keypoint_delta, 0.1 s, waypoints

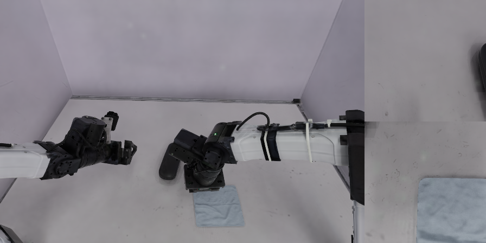R 62 579 393, -7 96 28, 99 4 11, 30. L -183 542 506, 33 59 73, 94 -17 -29, 90. Camera 661, 1 65 76, 100 -2 0

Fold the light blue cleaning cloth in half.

R478542490524508483516502476
